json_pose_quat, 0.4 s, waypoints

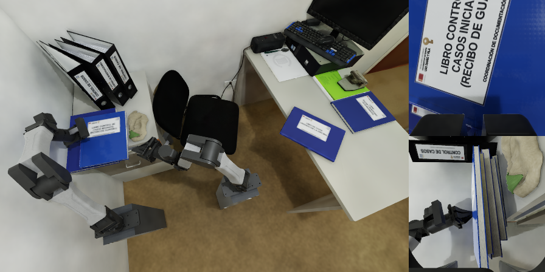R 286 153 81, 66 74 -9, -5 -7 -100, 59. L 448 441 63, 30 -23 -93, -95 -15 -27, 0. Camera -92 -87 906, 41 -12 -91, -29 -96 0
{"right": {"position": [0.286, 0.153, 0.081], "rotation": [0.631, -0.690, 0.260, -0.242], "gripper": 0.059}, "left": {"position": [0.448, 0.441, 0.063], "rotation": [0.015, -0.734, 0.652, -0.190], "gripper": 0.000}}

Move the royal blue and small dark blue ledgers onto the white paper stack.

{"right": {"position": [0.285, 0.153, 0.081], "rotation": [0.627, -0.693, 0.258, -0.243]}, "left": {"position": [0.443, 0.438, 0.076], "rotation": [-0.044, -0.729, 0.653, -0.202]}}
